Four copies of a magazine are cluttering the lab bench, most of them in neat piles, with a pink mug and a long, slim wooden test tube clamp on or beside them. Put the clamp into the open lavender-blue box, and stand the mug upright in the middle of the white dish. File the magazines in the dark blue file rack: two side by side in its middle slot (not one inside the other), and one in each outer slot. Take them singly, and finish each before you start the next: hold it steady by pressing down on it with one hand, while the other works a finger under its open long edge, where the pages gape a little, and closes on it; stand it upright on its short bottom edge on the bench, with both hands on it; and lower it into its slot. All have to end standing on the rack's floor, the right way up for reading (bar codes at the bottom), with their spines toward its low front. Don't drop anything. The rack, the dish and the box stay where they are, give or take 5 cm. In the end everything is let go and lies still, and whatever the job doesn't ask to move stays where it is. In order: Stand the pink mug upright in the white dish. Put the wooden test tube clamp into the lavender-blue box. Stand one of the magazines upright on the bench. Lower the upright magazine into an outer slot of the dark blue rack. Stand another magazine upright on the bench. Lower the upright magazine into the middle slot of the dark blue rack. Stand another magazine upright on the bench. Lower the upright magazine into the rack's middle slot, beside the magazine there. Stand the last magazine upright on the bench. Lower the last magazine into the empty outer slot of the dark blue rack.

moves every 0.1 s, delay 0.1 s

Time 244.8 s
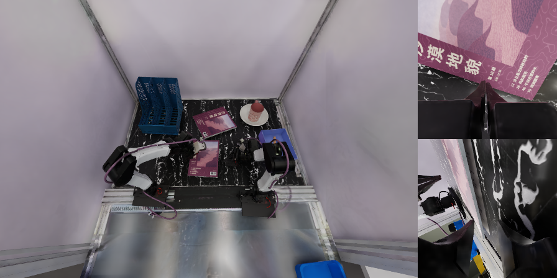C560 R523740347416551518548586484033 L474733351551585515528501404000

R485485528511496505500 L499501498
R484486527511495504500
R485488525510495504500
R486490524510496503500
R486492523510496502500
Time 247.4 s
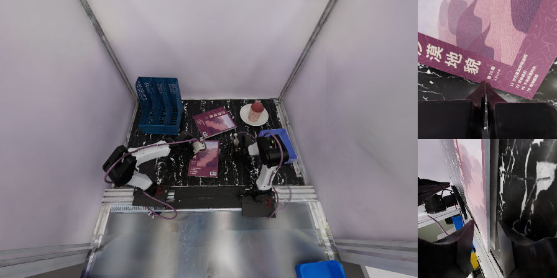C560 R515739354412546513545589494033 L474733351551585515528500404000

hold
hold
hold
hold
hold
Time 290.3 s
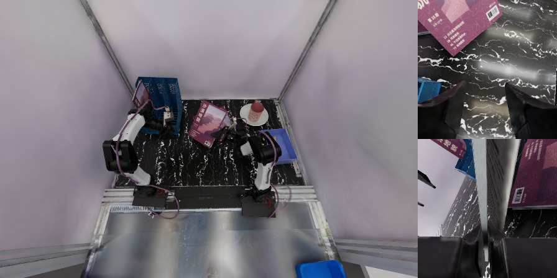C560 R502719387418510557543576549004 L449699373585553508518487402058

R492451492529490500497 L498454470519504483507
R491451489532488499497 L501457479518503485500
R490451487533486497497 L507464489516503488500
R489452484535485496497 L509473496513503491500
R489454482536484495497 L508476499512502492500
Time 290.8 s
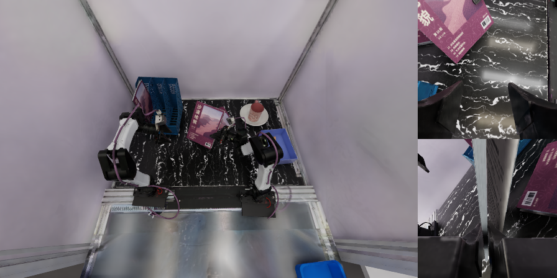C560 R500715382412506547539564566004 L447694366589545511517491402065

R488459481535483494497 L508476501513502493500
R488465481533483494497 L508476501512502493500
R488470481532483493497 L507478501512501493500
R487472481532483493497 L505482501509501495500
R485473481534483494497 L503489502506501496500
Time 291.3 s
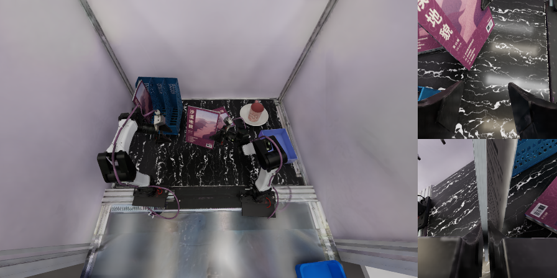C560 R499710376405504531530539587004 L448690365591540513515497401065

R484473482535482495497 L501496503503500498500
R485485486531485497497 L500500504
R486497490526488498497 L499502503
R488504496521492500497 L499502502
R490511499516495502497 L499503500
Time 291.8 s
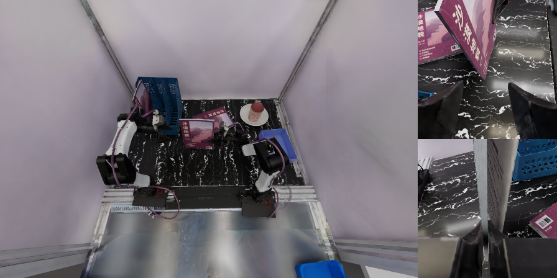C560 R496711370401506515516513598004 L449687366592537514514503401065

R492513501512497503497 L499503500
R493503502511497504497 L499503499
R493493503511498504497 L499503499
R492489503511498504497 L500503499
R493492502509498504497 L500502499
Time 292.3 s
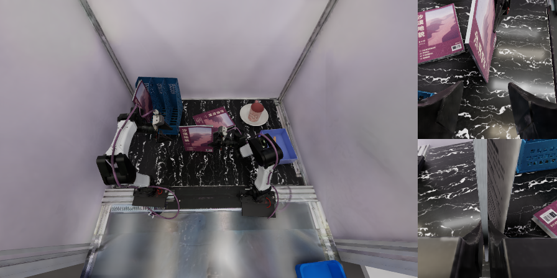C560 R496720369401507513514509599004 L449687366592537514514502401065

R493496501507498503497
R493497501506498503497
R493499500504498502497
R493502500503498502497
R494501500502498502497
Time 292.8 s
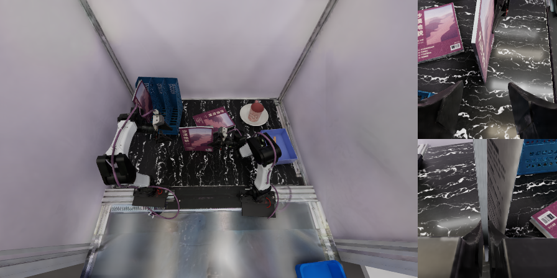C560 R496721370401505513514506599004 L449687366592537514515501401065

R494500499
R494500499
R494500499
R494499499
R494499499
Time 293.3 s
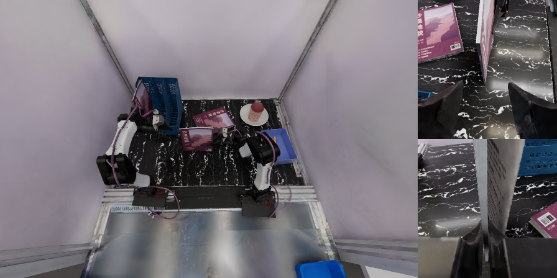C560 R496721370401504513513504599004 L449687366592537514515501401065

R495499499
R495499499
R496499500
R498498501
R499498502
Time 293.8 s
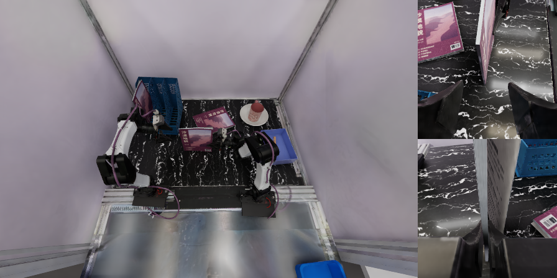C560 R495721369401503512512504599004 L449687366592537514515501401065

R499498503
R499498503
R500498503
R500499502
R500499502
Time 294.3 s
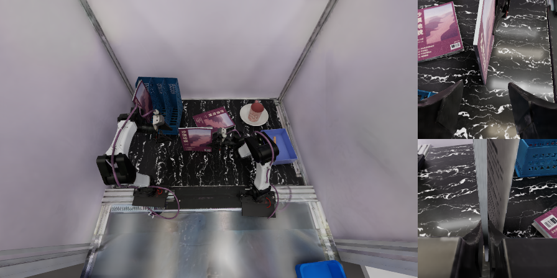C560 R494721369401503511511505599004 L449687366592537514515501401065

R500498502
R500498502
R501499501
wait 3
R501500501 L510505510499503500500
L521509519499506500500
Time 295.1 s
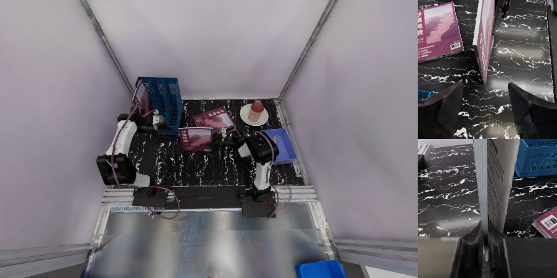C560 R494721369401504511511505599004 L449688366592537514515501401065

R501501501 L525511523499507500500
L527508522501504500486
L525501519503501500486
L524497515504499499490
L517498510503498499500
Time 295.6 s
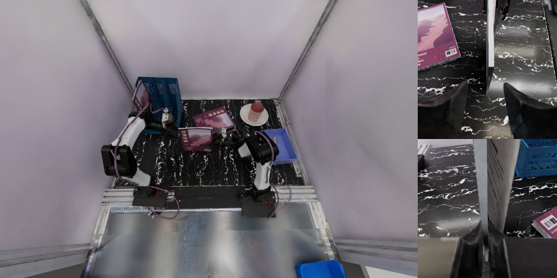C560 R494721369401503511511505599004 L458693371592538505507497400051

L513500504502498500488
L511498501502499500488
L512497498503500500491
L511497498
L509498498
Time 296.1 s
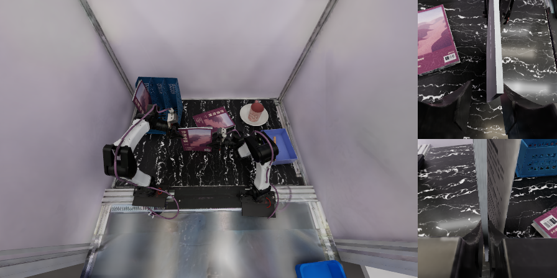C560 R494721370401503511511504599004 L463696372592538505507496400039

L509498498503500500500
L509497498
L508497498503501499500
L505496499
L503494500
